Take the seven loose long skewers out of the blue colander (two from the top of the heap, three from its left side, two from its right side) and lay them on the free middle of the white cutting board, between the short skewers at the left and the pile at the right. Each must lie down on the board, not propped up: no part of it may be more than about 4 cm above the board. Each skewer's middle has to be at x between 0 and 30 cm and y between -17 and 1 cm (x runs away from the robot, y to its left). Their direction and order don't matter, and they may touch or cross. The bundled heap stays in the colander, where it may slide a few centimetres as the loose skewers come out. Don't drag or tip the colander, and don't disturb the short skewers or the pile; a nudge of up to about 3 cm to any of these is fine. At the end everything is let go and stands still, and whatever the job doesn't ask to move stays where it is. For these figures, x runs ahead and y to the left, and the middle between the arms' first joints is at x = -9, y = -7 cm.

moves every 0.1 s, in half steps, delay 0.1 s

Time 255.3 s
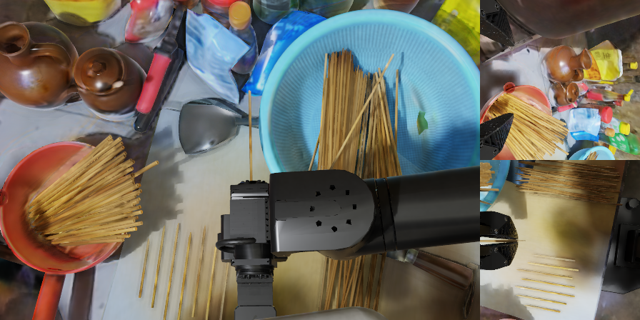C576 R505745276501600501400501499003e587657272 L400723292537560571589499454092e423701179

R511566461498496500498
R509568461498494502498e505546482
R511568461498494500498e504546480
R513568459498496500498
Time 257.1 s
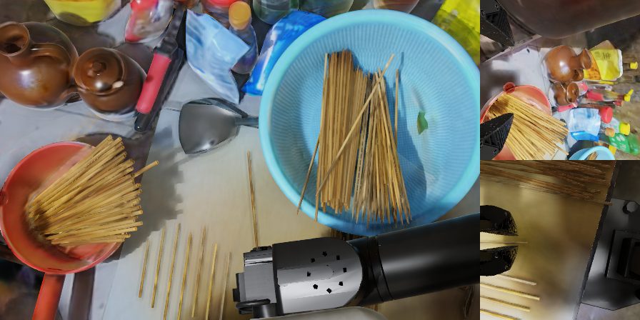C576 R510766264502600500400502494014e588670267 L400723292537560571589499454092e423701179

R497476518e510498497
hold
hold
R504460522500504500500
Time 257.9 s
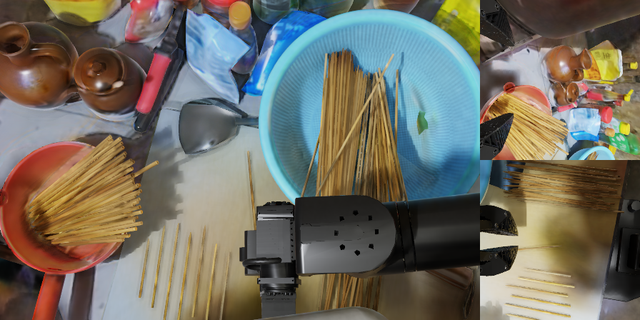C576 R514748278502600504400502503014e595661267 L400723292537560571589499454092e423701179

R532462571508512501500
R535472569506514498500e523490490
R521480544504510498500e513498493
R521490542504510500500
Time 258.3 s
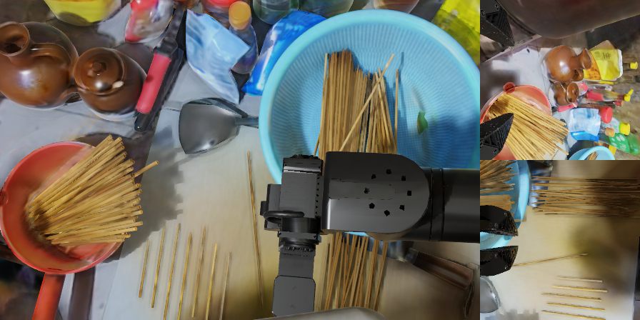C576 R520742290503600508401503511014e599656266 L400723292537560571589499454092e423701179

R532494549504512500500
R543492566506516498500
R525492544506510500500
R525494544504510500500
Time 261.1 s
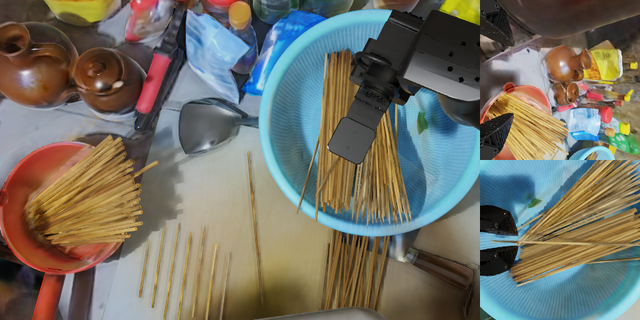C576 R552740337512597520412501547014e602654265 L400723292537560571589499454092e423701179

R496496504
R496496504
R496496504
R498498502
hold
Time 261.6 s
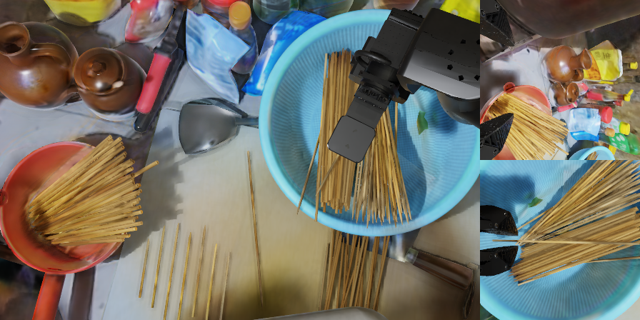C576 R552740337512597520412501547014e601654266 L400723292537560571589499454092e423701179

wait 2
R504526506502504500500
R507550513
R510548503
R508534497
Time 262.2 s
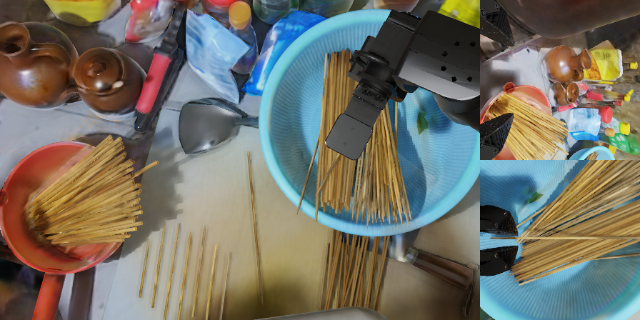C576 R553746339512597521413500549014e600656266 L400723292537560571589499454092e423701179

R504526500
R502522498
R502516496
R502508498498502498486
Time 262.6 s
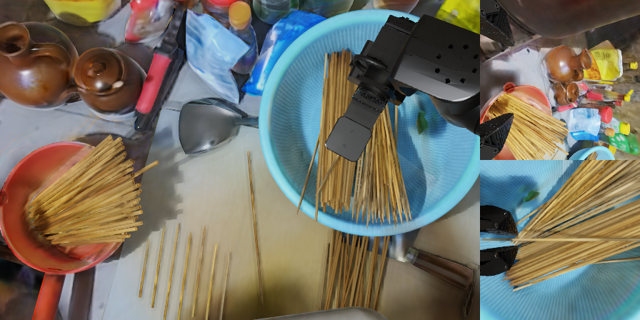C576 R553748340512597522413500549014e599657266 L400723292537560571589499454092e423701179

R502508496498502498486
R502506496500500500492
R502506494
R504506494
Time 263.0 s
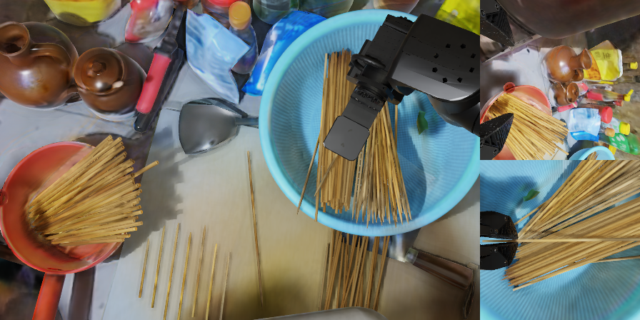C576 R553749340512597522413500549003e599657267 L400723292537560571589499454092e423701179

R502506496
R502472496
R502436496
R500442506
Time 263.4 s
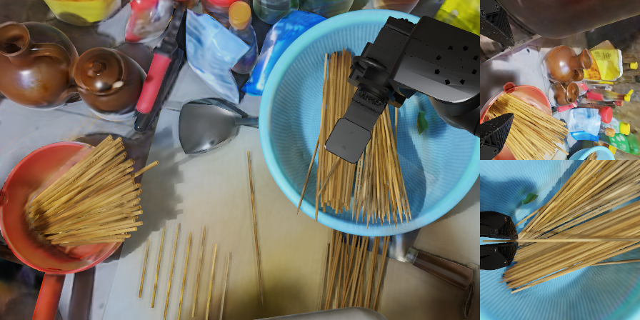C576 R553747338513597520413501549003e600657266 L400723292537560571589499454092e423701179

R497468512
R498494504
R498496502
R498496502
R498496504
R500496502
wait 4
R479500480500494500498
R457502458500490500498
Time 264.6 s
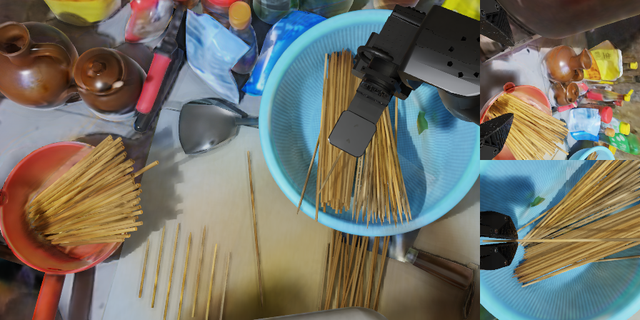C576 R552741339512597522412500548003e601654266 L400723292537560571589499454092e423701179

R446506444500486500498
R467510459498490500498
R471510460498490498498
R462508453500488498498
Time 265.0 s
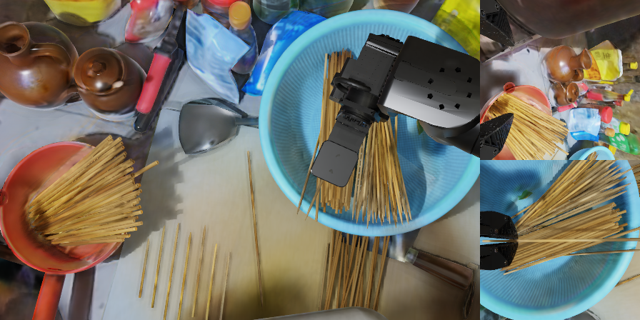C576 R544741331510597523409500542003e602655265 L400723292537560571589499454092e423701179

R447512438498484500498
R467510457498490500498
R469508461498490500498
R458508452500488500498
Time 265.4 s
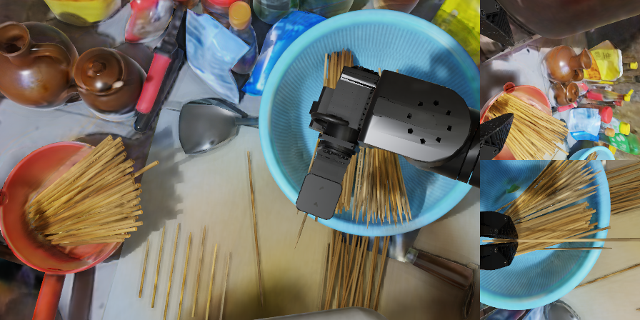C576 R536741322509597524406500534003e602657264 L400723292537560571589499454092e423701179

R447512440498486500498e488528499
R463510457498490500498e490526497
R463508459498490500498
R456504452500488500498
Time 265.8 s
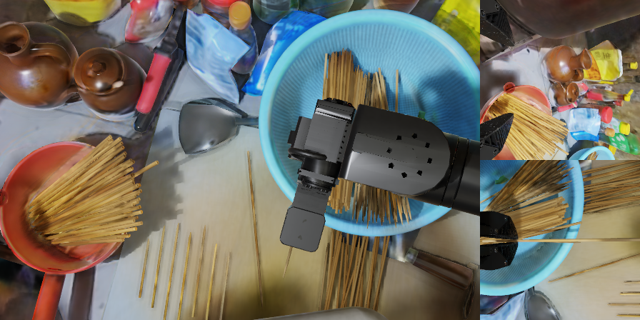C576 R529743314507597524404500527003e600660264 L400723292537560571589499454092e423701179

R443508439500484500498
R465510459498490500498
R465510459498490500498
R458510452500488500498
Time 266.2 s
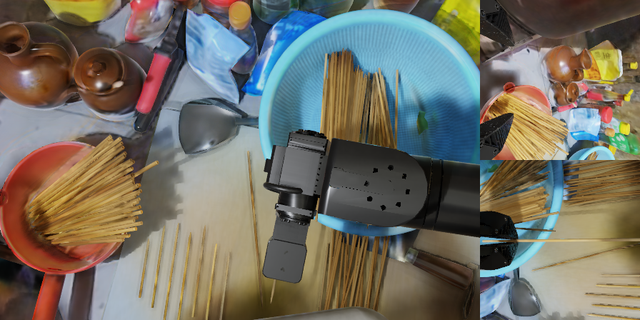C576 R521743306505597525402500520003e598663265 L400723292537560571589499454092e423701179

R445512435498484500498
R465510457498490500498
R467518459498490500498
R462526453500486500498
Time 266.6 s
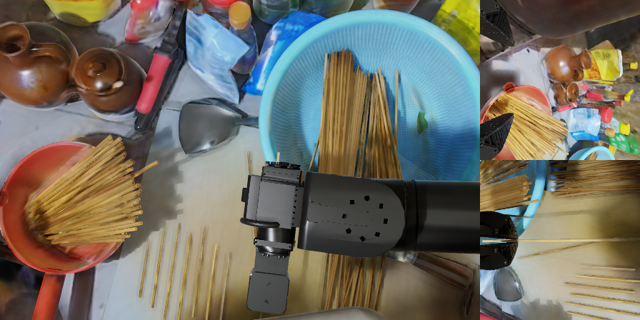C576 R513745298503597525401500512003e594665266 L400723292537560571589499454092e423701179

R451532438498482500498
R471522460498490500498
R480536470498490500498
R480556470500488498498
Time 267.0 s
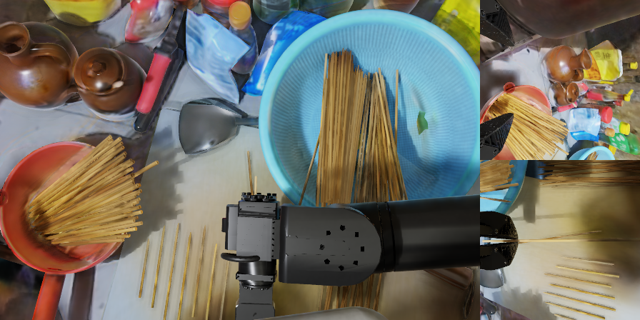C576 R506749290501597525400500503003e589669267 L400723292537560571589499454092e423701179

R479570460498486498498
R486546471498490500498
R501548486498494498498
R504564494500494500498
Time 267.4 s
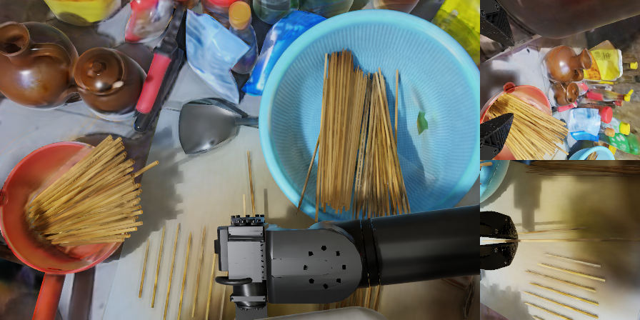C576 R503759285499597525400500496003e586673266 L400723292537560571589499454092e423701179

R509578491498492498498
R507554491498494498498
R502532494
R498526496
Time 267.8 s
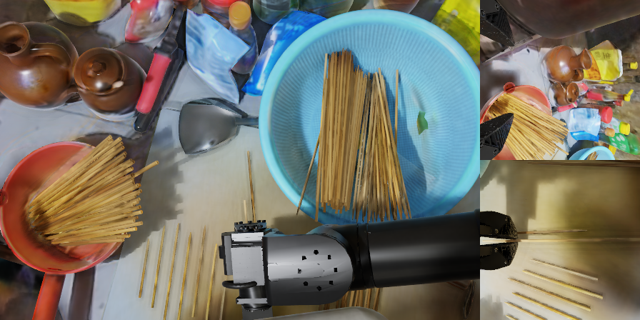C576 R504771285498597525400500492003e585676265 L400723292537560571589499454092e423701179

R500520496500500500514
R500508496500500500511
R500504496498500500508
R500504496
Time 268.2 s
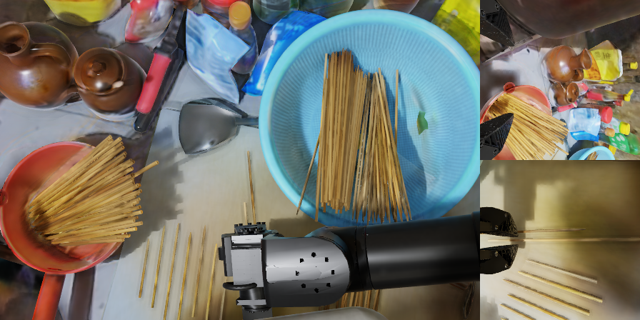C576 R504773284498597525400500492012e585677265 L400723292537560571589499454092e423701179

hold
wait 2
R500456498498502498500
R502408498494504498500
R495426508
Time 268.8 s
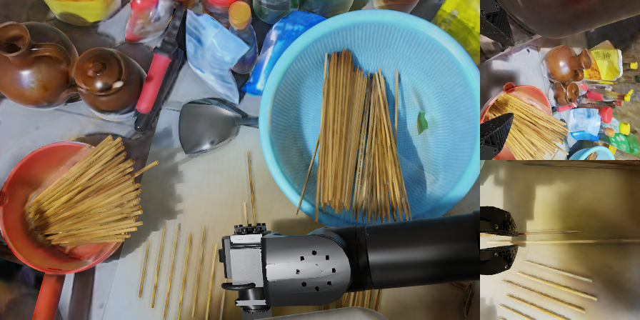C576 R504768283500598522400502493012e585676265 L400723292537560571589499454092e423701179

R497470512e508498499
Re502508494
hold
hold
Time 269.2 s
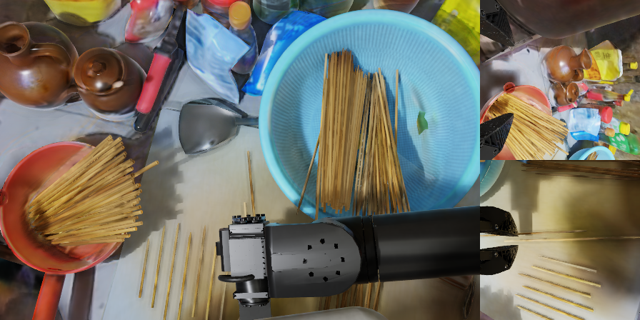C576 R504761284499598522400501493012e587673266 L400723292537560571589499454092e423701179

R522460506492506497500
R541420511484510495500
R562408533482516495500
R579424536479518492500
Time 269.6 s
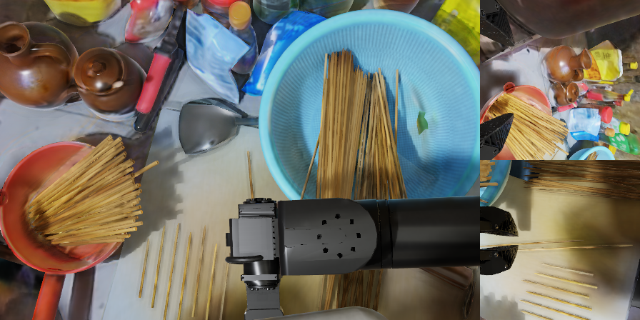C576 R511750284504599511400504499012e591668266 L400723292537560571589499454092e423701179

R572454532483516493500
R546474528490512495500
R531488513492506497500
R527490512494506498500
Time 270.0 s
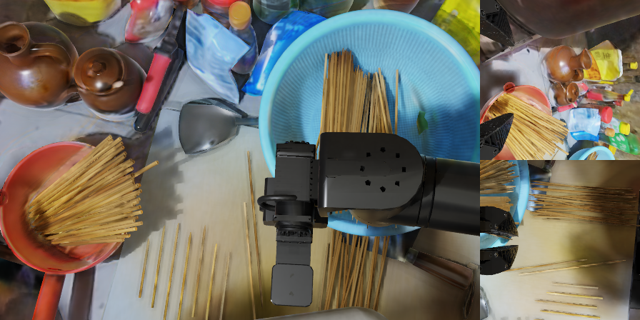C576 R522744288508600500401508507012e597662266 L400723292537560571589499454092e423701179

R523492510494506498500e508472505
R517492509496504498500e503470508
R519494510498502498500
R516496505496502498500
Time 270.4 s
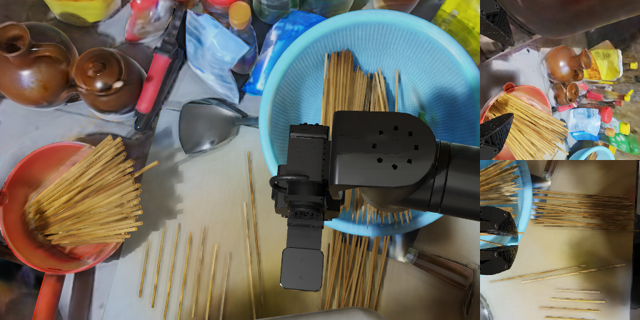C576 R526743290509600496401509510012e598658266 L400723292537560571589499454092e423701179

R514498505
R514496505498502498500
R512496503496502498500
R510496505e500482504
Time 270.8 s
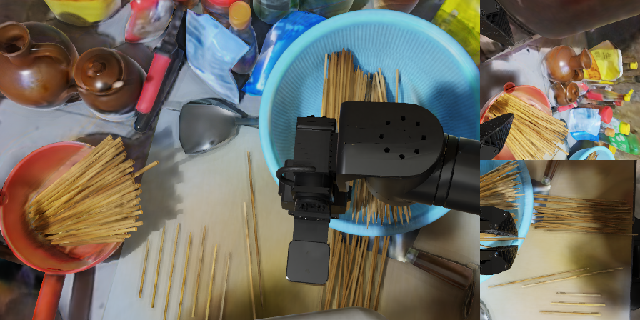C576 R528743290510599493401511511012e599657266 L400723292537560571589499454092e423701179

R504498504e500484504
hold
hold
hold
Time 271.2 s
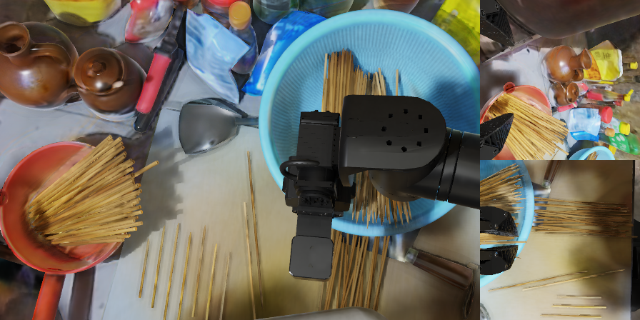C576 R529742290511599493401512511012e599656267 L400723292537560571589499454092e423701179

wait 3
R500522500
R500546498
R503546492
R505534490
R504518496
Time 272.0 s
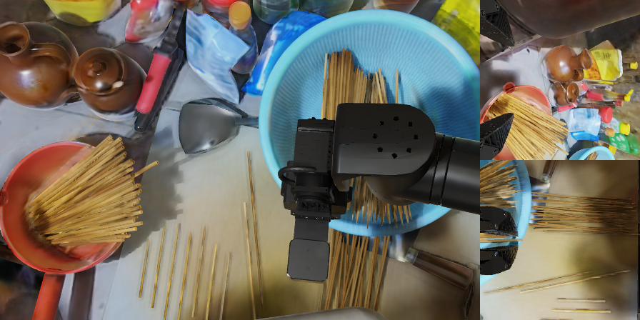C576 R529749290511599493401511511012e598658267 L400723292537560571589499454092e423701179

R504512496
R502506496500500500488
R500504496500500500488
R500504496500500500493
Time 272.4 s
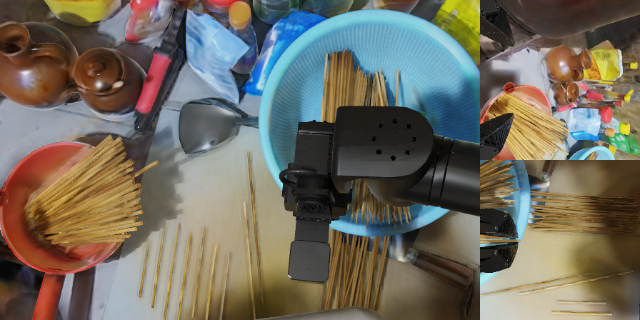C576 R529750290511599494401511511003e598659267 L400723292537560571589499454092e423701179

R502502496
R502502496
hold
R498490500498494502498
R494478500500490502498
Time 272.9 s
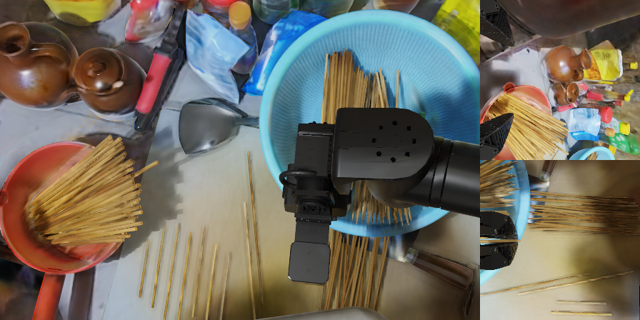C576 R529750290511599493401511509003e598658266 L400723292537560571589499454092e423701179

R488448499512494499498
R482420499526498498498
R484442497518498499498
R492476499506498500498
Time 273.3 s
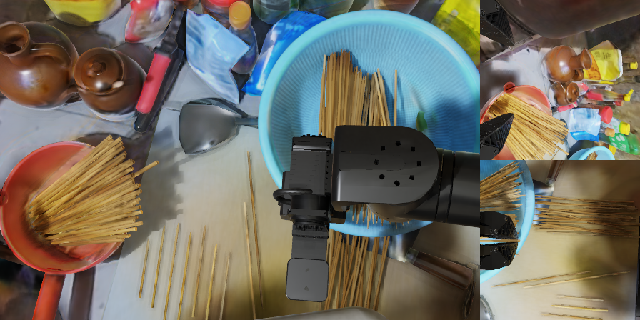C576 R527741289512599502401511508003e600656266 L400723292537560571589499454092e423701179

R500496506
R500496504
R500496504
R500496504
R500496504
R500498504
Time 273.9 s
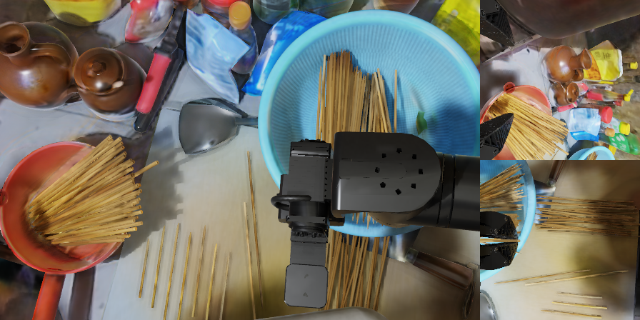C576 R527740289512599504401511508003e600655266 L400723292537560571589499454092e423701179

R498498502
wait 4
R494458498500498502498
R488418495
R462434493500492506498
R441472483499488508498
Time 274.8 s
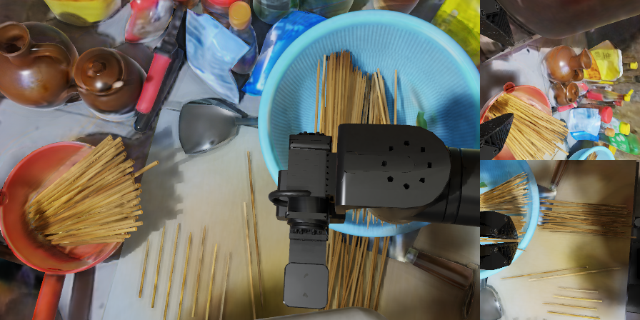C576 R524729288510599504401510506003e599651268 L400723292537560571589499454092e423701179

R440494475497488508498e466486523
R446516472495490508498e466492519
R452534470498490506498
R456540468496490504498
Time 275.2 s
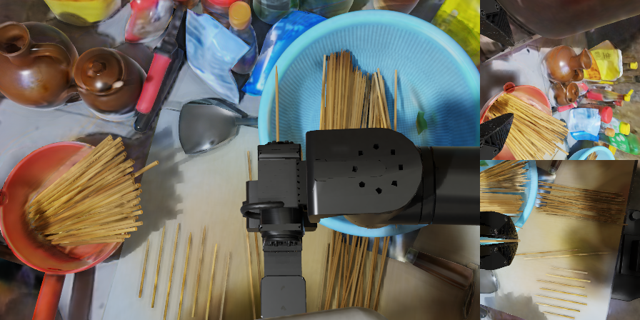C576 R512731284504600503400504498003e593651271 L400723292537560571589499454092e423701179

R473552462496492504498
R485562463498494504498
R495564457496496502498
R501564458
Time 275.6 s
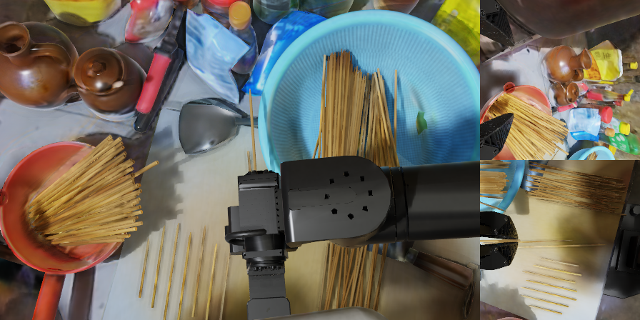C576 R507741278501600502400502494003e590656271 L400723292537560571589499454092e423701179

R507566458
R509564457
R509564457496498500498
R509568457
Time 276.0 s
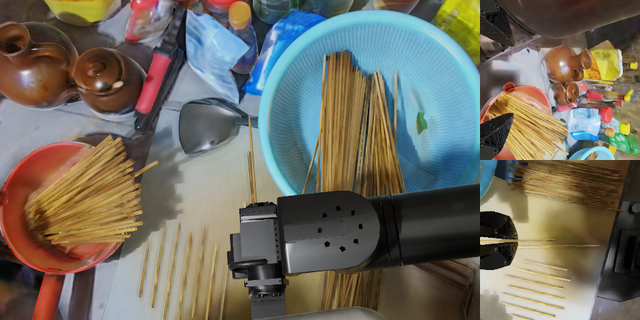C576 R508753271501600502400501493003e590662269 L400723292537560571589499454092e423701179

R511566459
R511566459498498500498
R511568459e504546476
R511566457e504546476
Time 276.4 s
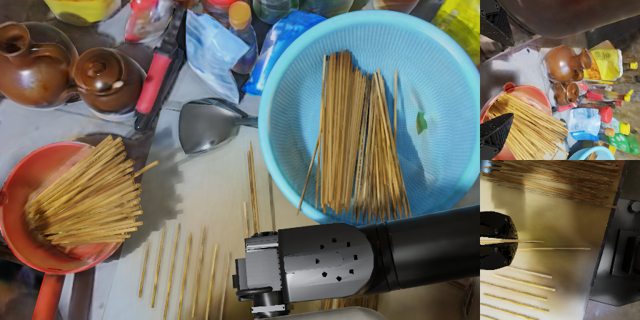C576 R510764266500600503400501492003e590668267 L400723292537560571589499454092e423701179

R508550471
R505534486
R502518496498500500514
R502508494498498500509
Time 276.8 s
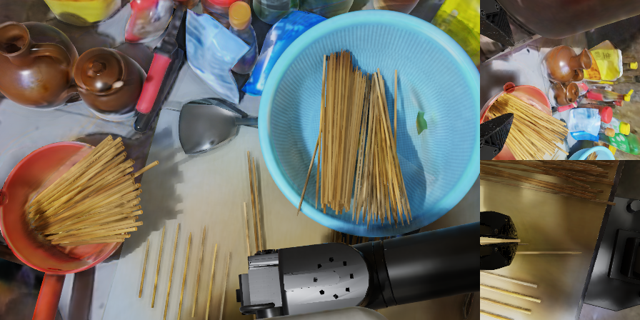C576 R511772262501600502400501492003e589673265 L400723292537560571589499454092e423701179

R502504494498498500507
R502504494
R502504496
R500502496
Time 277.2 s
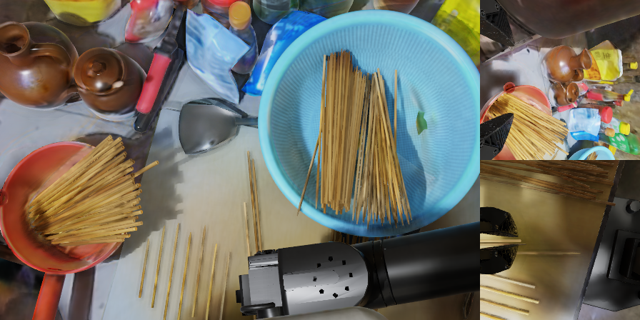C576 R511773262501600501400501491011e590673265 L400723292537560571589499454092e423701179

R500502496
R504460520502500500500
R507416543
R500432544
R498474524
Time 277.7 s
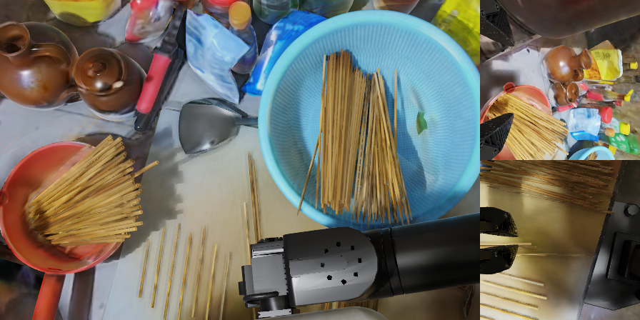C576 R512764265501600501400501491011e591669266 L400723292537560571589499454092e423701179

hold
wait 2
R510464529504502500500
R517428560506502498500
R522426580510502499500
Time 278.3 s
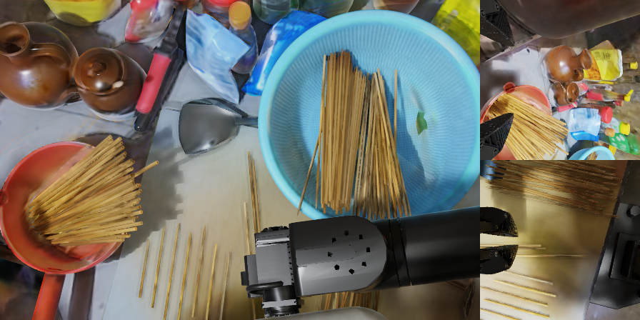C576 R514757271502600503400502492011e594664267 L400723292537560571589499454092e423701179

R522448576510500499500
R527462566508502499500
R518472550506502498500
R522482552506502498500
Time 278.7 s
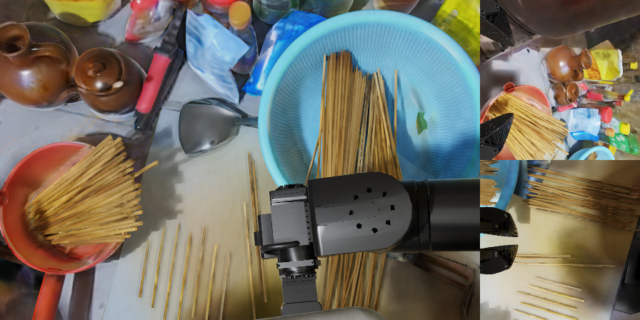C576 R518749282502600507400503492011e597657268 L400723292537560571589499454092e423701179

R529486559506500498500e512490495
R536484573508502499500e515490493
R524488552506504498500
R524492550506504498500
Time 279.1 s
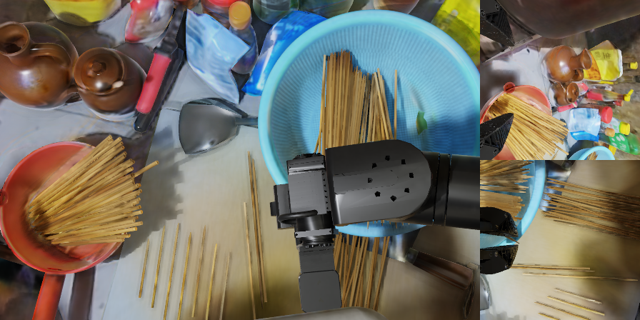C576 R524746293504599511400505492011e599654267 L400723292537560571589499454092e423701179

R531496559506500496500
R542496574508502497500
R528496550506502498500
R530498549506502498500
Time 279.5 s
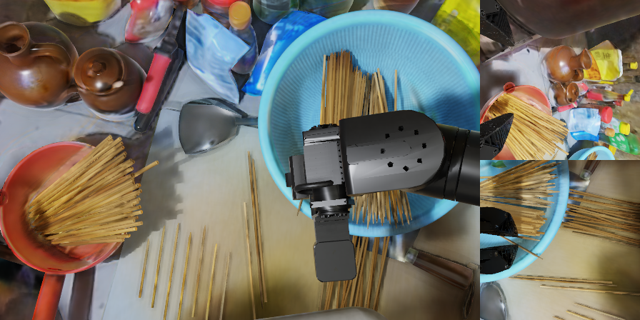C576 R530746304506599515400507493011e600652267 L400723292537560571589499454092e423701179

R534500557508500497500
R542498572508504495500
R528498548504502498500
R526496548506502498500e500504500
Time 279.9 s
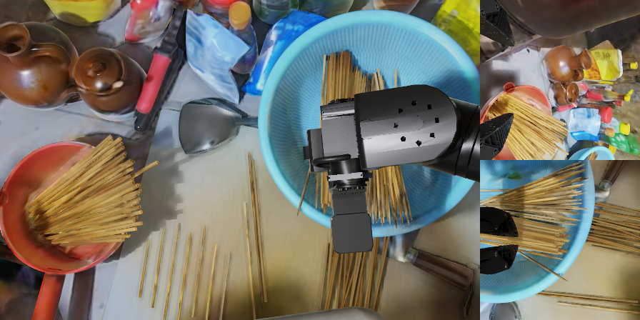C576 R536746315507598519401509494011e600651267 L400723292537560571589499454092e423701179

R532498557508500497500e498506500
R539500567508502497500
R526500546
R524496546506502498500
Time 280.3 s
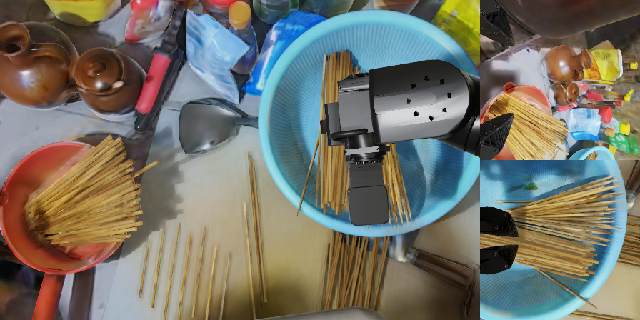C576 R543746325509597523401511494011e599650268 L400723292537560571589499454092e423701179

R529496559506500498500
R541498567508502497500
R528496548506502496500
R525504544
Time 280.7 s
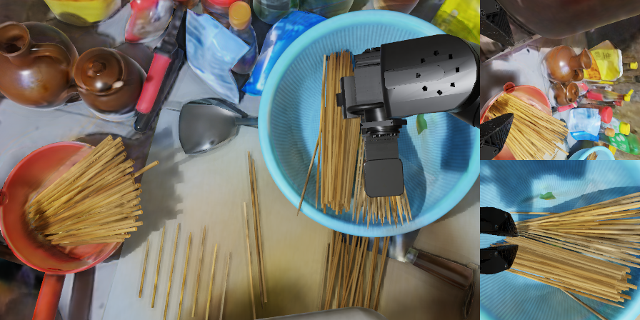C576 R549746334511596527401512495011e598649269 L400723292537560571589499454092e423701179

R528510556504500500500
R541510565506502500500e481508509
R529508544
R516518529500502506500
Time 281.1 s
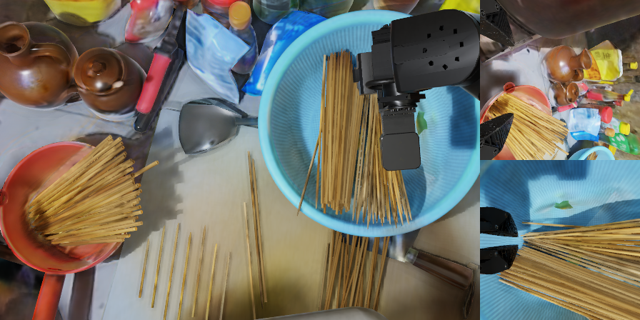C576 R556748345511595529401513496011e594650271 L400723292537560571589499454092e423701179

R508526523497500508500
R514526521498502506500
R511522517
R509518513498500504500
